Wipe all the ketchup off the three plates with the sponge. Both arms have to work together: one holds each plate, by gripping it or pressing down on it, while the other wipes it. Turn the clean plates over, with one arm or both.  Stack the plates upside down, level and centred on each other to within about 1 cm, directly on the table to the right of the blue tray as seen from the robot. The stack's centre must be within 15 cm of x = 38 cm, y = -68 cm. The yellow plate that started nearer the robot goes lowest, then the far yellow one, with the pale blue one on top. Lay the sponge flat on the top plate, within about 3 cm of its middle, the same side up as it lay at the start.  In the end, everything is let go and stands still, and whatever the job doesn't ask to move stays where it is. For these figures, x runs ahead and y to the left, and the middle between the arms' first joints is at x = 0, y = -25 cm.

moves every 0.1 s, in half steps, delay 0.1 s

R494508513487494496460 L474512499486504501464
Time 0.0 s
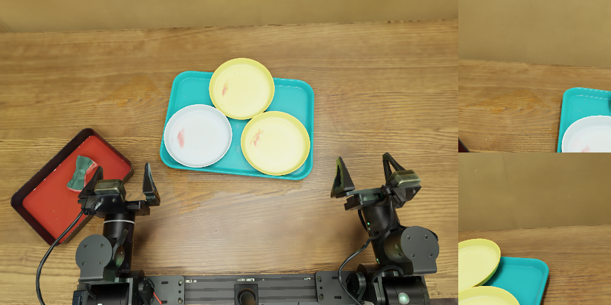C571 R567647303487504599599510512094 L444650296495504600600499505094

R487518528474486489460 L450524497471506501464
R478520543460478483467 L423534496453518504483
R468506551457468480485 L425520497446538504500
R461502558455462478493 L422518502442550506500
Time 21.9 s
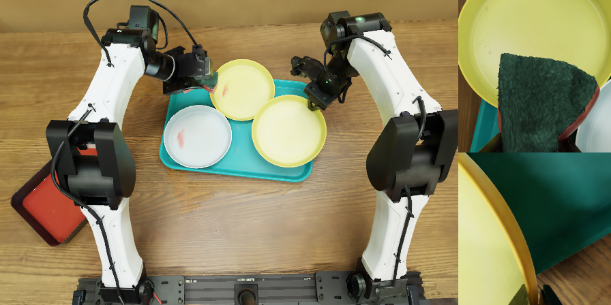C571 R552674345490599496570510571003 L478668359561576520504522403030

R613390541566484449497 L436502562506466503490
R621396538565486447497 L446502551504470503490
R629398538565488447497 L468502531502480502490
R628398533565486445497 L485500518500488502490
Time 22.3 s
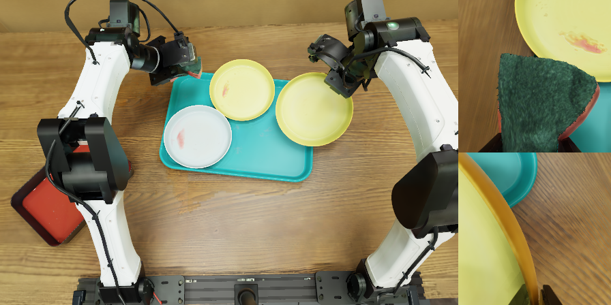C571 R566659355509594534561468572003 L468668368558575532519526405030

R625406531565486445497 L494500509499492504490
R621416526561488444497 L496500509499494504490
R618426521557488445497 L497500508499494504490
R616434521557490445497 L495502505499494504490
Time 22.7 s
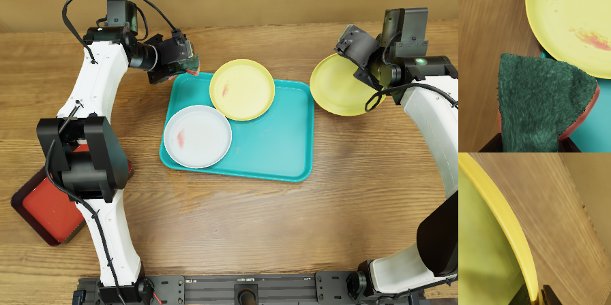C571 R583647365524567570544428554003 L467668369557575534521526406030

R610448520556488447497 L498502502
R602458519554488449497
R588478518552486450497
R577500526549484452497
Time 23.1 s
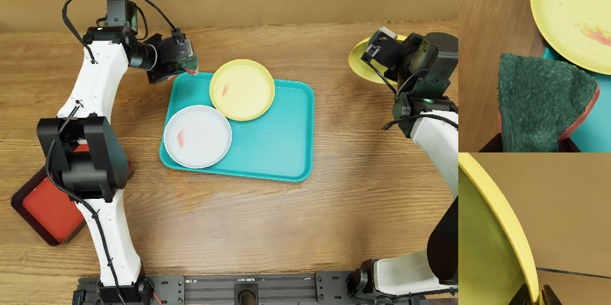C571 R602637370535526590520404520003 L466668370555576534523526406030

R545564518527486462497
R521606510511488475497
R501594504501490486497
R499564504499494492497
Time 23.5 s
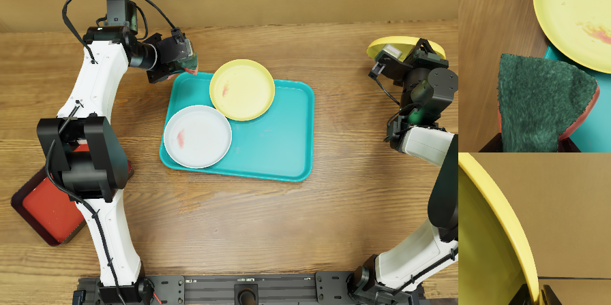C571 R609647372532501595501400501003 L466668370555576535523526406030

R506526503
R510510502
R510508500
R510508500
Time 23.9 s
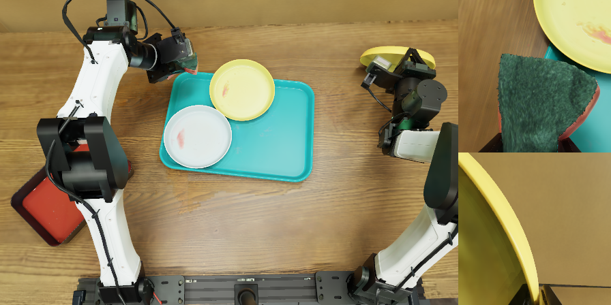C571 R608652373530499596498400500003 L466668370555576535523526406030

R510506500
R510506500
R510506500
R510506500
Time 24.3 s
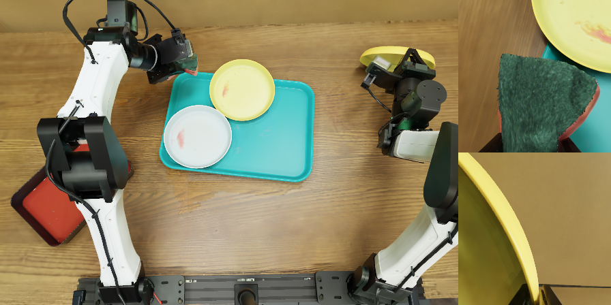C571 R608652373530499596498400499003 L466669370555576535523526406030

R510506500 L500496500
R510506500 L500496500
R508506499 L500496500
R506504501 L500496500
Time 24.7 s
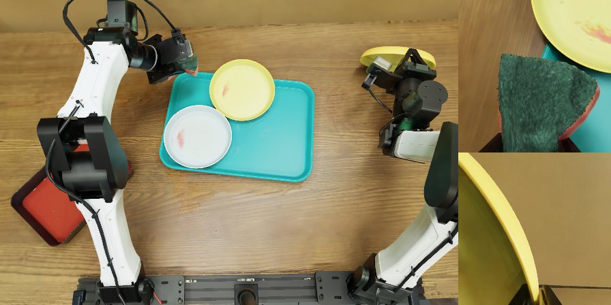C571 R608653373529498596498400499003 L466669370555576534523526406030

R506504501 L500496500
R506504501 L500496500
R504504501 L502496500
R504504501 L502496500
R502504500 L500496500
R502504500 L500496500
L500496500
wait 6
L502496500
hold
R497504485495500503540
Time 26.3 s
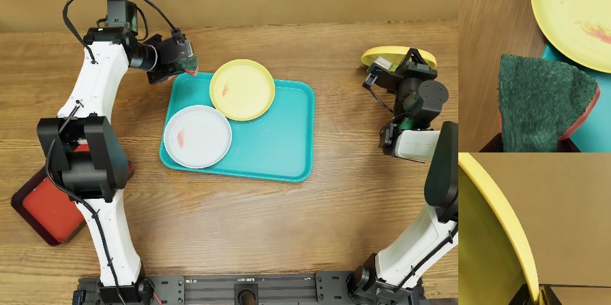C571 R609653373529498596498400499003 L466669370555576534523526406030

R491506470491500503540
R482510444481498507539
R474492430478496508516
R474474432482496507507
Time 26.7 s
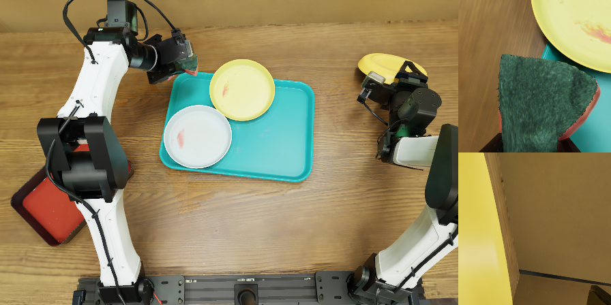C571 R608668366531521593504402520053 L466669370555576534523526406030

R475472445489496506500
R479504460486496508500
R480528466484496509500
R484536479484496509500
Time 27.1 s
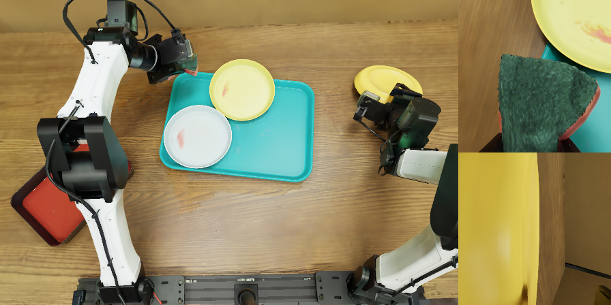C571 R606678355529541586510409541057 L466669370555576535523526406030

R486544489482496509500
R485538483482496509500
R482522478482496509500
R478496465486496510500
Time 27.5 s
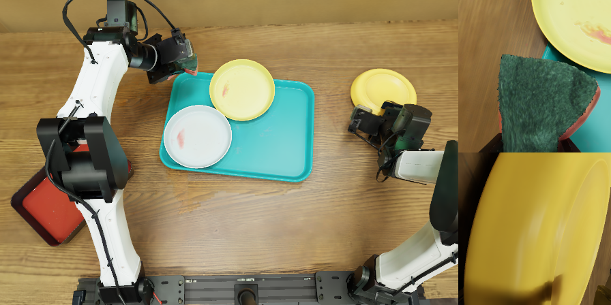C571 R604689350527556578514417555056 L466668370555576535523526406030

R472492444482496511500
R467486433480496511500
R468480431482496511500
R467436449481500515500
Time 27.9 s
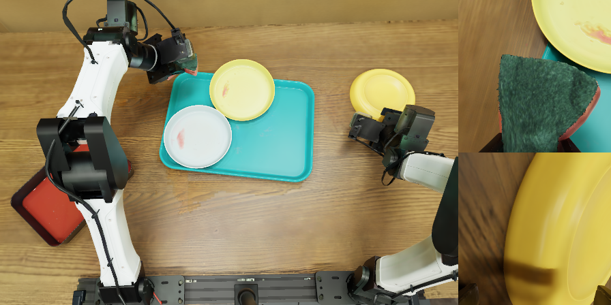C571 R602691342525569568517428567056 L466668370555576535523526406030

R465392469478502518500
R442376518489520528500
R422370571506538534500
R398396589511554541500
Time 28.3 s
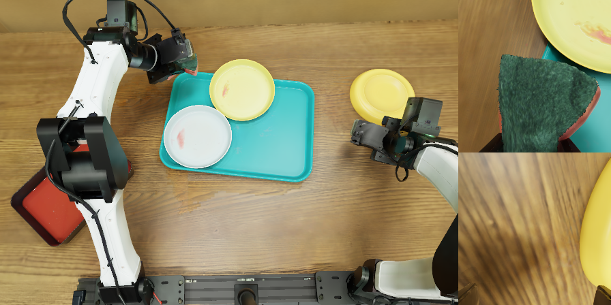C571 R596686330519588543528453584057 L466668370555576535523526406030

R392434582508564548500
R391462574501572551500
R386466571501574553500
R383460576502576555500
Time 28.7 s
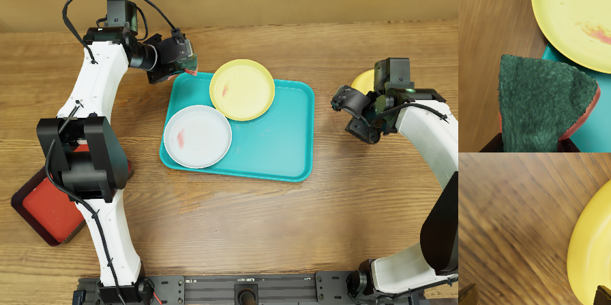C571 R581681339513595530558468575057 L466668370555576535523526406030

R377456575502576557500
R371460574499576561500
R363462571497574562500
R358462568496572564500
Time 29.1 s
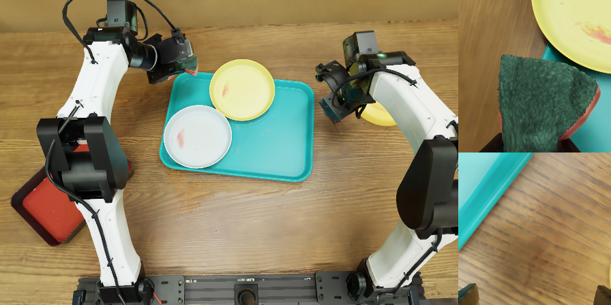C571 R567680347504598518586487550057 L466668370555576535523526406030

R354462565494572566500
R352460563492572568500
R351460560489572569500
R367458551491562563500
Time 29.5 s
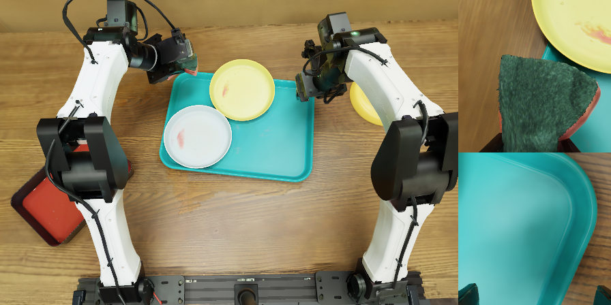C571 R550681355486598514598511516057 L466668370555576535523526406030

R379458541490554557500
R412456527494536542500
R438458517501520531500
R455458512506508521500
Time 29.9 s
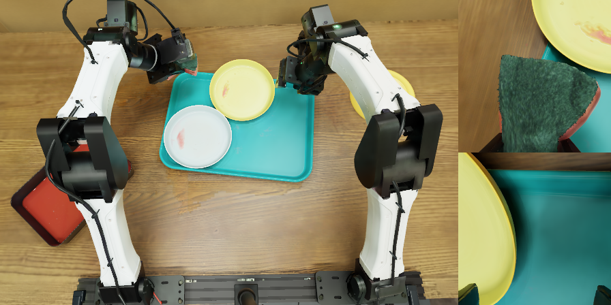C571 R538682359472595512595529489057 L466668370555576535523526406030

R461458511507502518500
R463458512509500516500
R463458512509498516500
R468464508510498514500
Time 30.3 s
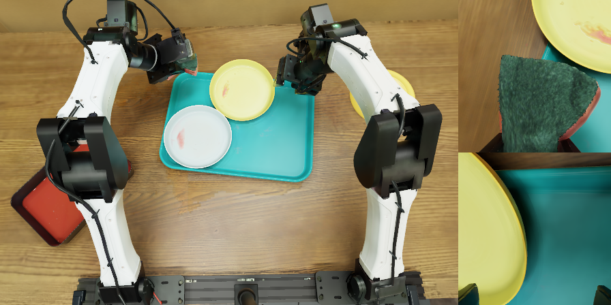C571 R536681359469594512594532485057 L466668370555576535523526406029

R476468510510498510500
R489472506507498505500
R498476502
R499478504
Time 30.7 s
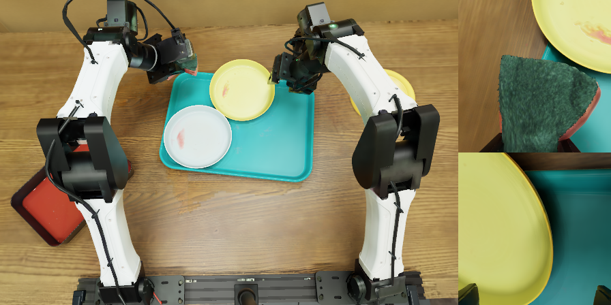C571 R532680360465593513592537486057 L466668370555576535523526406029

R502480502
R502482502
R502488502
R502496500
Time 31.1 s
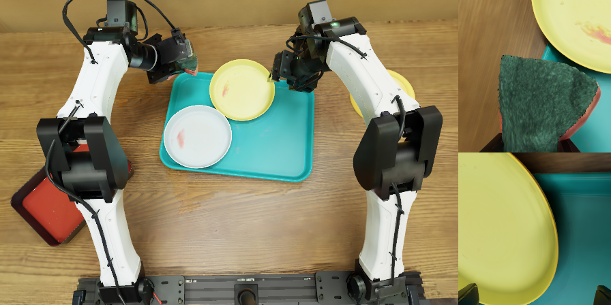C571 R532677360464592515592538487057 L466668370555576535523526406029

hold
hold
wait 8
R500514500500500498467 L528498501500506500490
R500524500498500498467 L557496500500512502490
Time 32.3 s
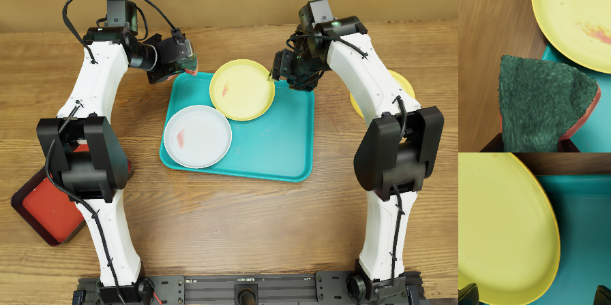C571 R532677361464592516592538488048 L466668370555576535523526406029

R498552498497500495484 L610494500502522502490
R496576497497500493500 L653502497499530504490
R495586493493500493500 L645520496495528505490
R496588491491500492500 L614542498491520506490
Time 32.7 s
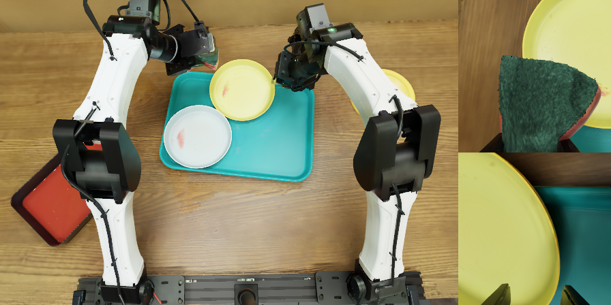C571 R531681362464592518592538489024 L484660370559574531511531406029

R495584495491502494500 L555562502488508508490
R493590493487502494500 L511564504488500508490
R494590491485502495500 L491558506488496508490
R496586489485502495500 L491554506489496506490
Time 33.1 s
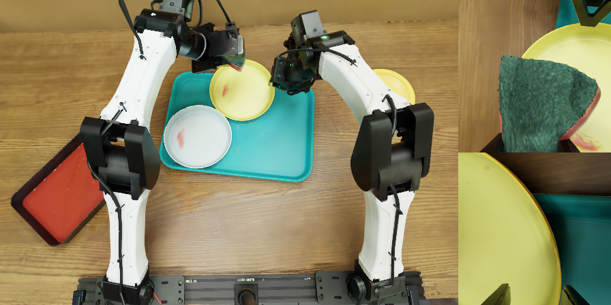C571 R529685363465591520592537491024 L497660368561575526503531405029

R500574488485502495500 L491554506491496506490
R502564486487504496500 L491558504489496506490
R502560488486504498500 L491554503489496504490
R502560486486504498500 L493536503493496503490
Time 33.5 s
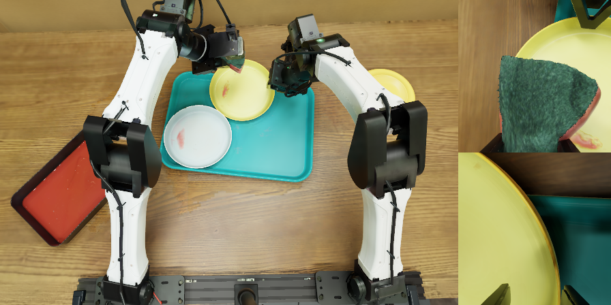C571 R529688364465592520593537491024 L496664369560576525503529404029

R502560486486502498500 L496514501
R502560486486502498500 L496502499
R502552486486502498500
R502532490492502499500 L496502497
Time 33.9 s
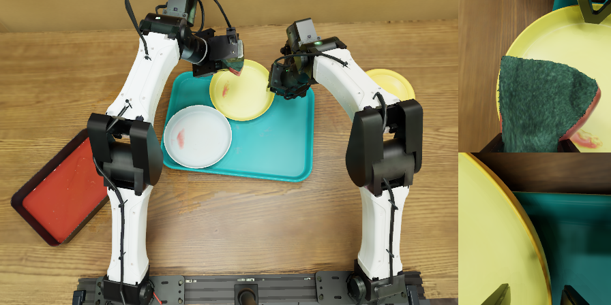C571 R529693363466593517593536489024 L496667369559577524503528404029

R499510496 L498498498
L498494500
R498496502 L500494498
R500496502 L500492500
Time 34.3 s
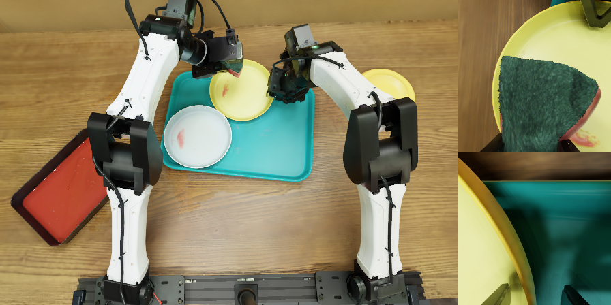C571 R529696361467593514593535487024 L495668369559578524504527404029

R500496502 L500492500
R502496502 L500492500
R502496502 L500492500
R500496502 L500492500
R502496502 L502492500
R500496502 L502492500
R500496502 L502492500
R500496502 L502492500
R500496502 L502492500
L500492500
R500496502 L502492500
L502492500
R500496502 L500492500
R500496502500500500476 L508504499500494498490
R500496502500500500476 L517516497500488498490
R500496502500500500493 L532546492496476497490
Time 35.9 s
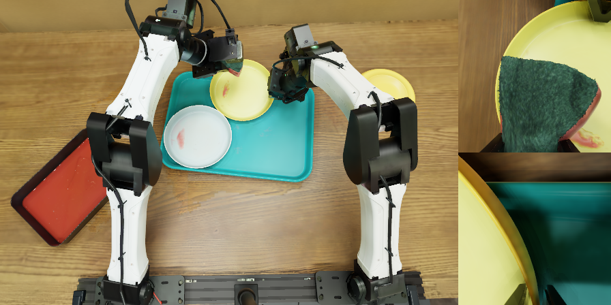C571 R529695362466593515593536488005 L495668370559576526506528404029

R506504499 L541572487492464497490
R506504499 L542590481488468498490
R506504499 L534600482484474501490
R504504499 L514588492487482502490
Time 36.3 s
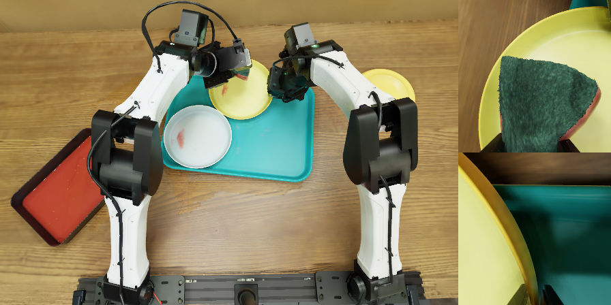C571 R528695362465593515592537488004 L501677370558574536519530407029

R504504499 L502582500491488503490
R504502501 L503580505487506506490
R504504501 L505582507482522509490
R504502501 L517570517484534509490
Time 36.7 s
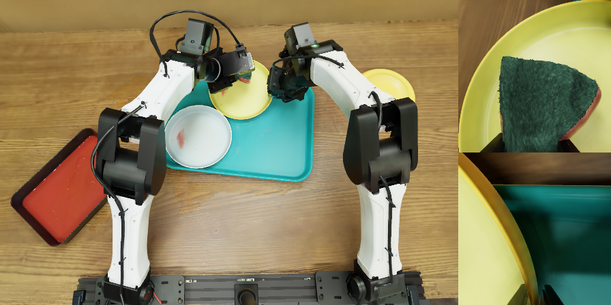C571 R528695362465593515592536488004 L502682371556575535523527406029

R504504501 L529550521491542506490
R504504501 L512536510504518501490
R504504501 L494534497513492496490
R504504501 L479540462505464497490
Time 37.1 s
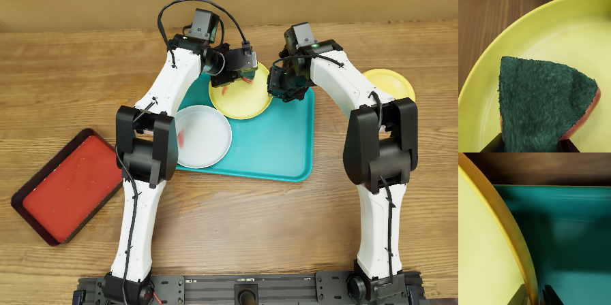C571 R528695362466593515592536488004 L505687374558577527511526404029

R504504501 L470522450503444496490
R504504499 L479522449496442499490
R504504499 L490526455494446501490
R502504498 L508522479489478502490
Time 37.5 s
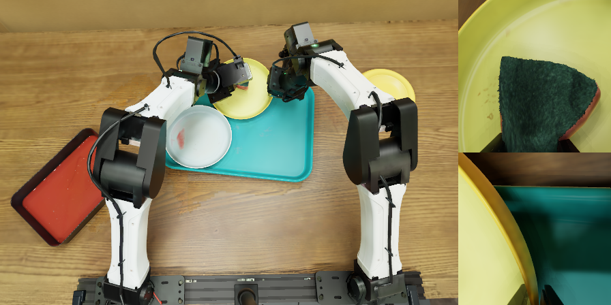C571 R528695362466593515593536488004 L500688369553571546533532411029

R502504498 L512514500487506506490
R502504498 L514510525486536508490
R502504498 L526508547491556504490
R502504498 L525528541493560505490
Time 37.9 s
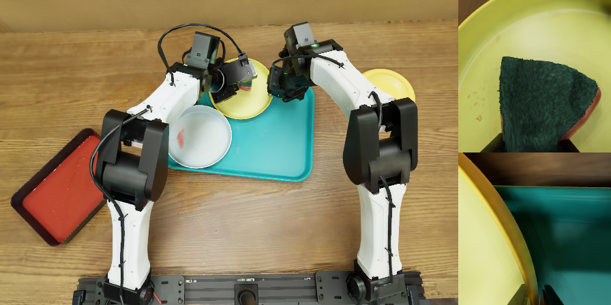C571 R528695362466593515593536488004 L503685368552577538530525408029

R502504498 L523542531495556503490
R502504498 L509544508502526498490
R502504498 L495540495511498496490
R502504498 L480542464507468495490
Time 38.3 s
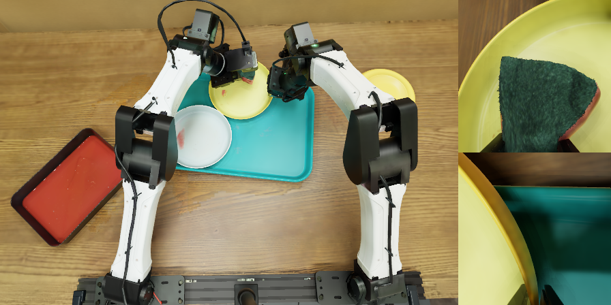C571 R528695362466593515593536488004 L504686374558577527512526404029

R500504498 L472522450503446496490
R500504498 L479520447496442499490
R502504498 L488526455494444501490
R502504498 L506522481489480504490
